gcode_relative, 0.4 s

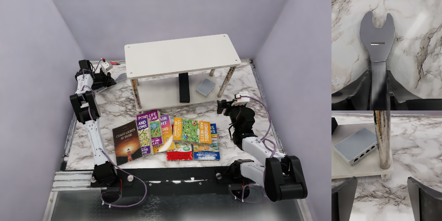R 345 -282 146, 99 7 -12, 7 -100 0, 78. L 593 357 21, 49 -72 -49, -81 -59 6, 23. Camera -146 52 945, 49 -2 -87, -3 -100 0

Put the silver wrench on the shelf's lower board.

T1 G91 G1 X0.0 Y0.0 Z0.0 A0.0 B0.0 C0.0 S77.4
T2 G91 G1 X-7.9 Y-1.0 Z21.6 A0.2 B2.5 C0.4 S5.8
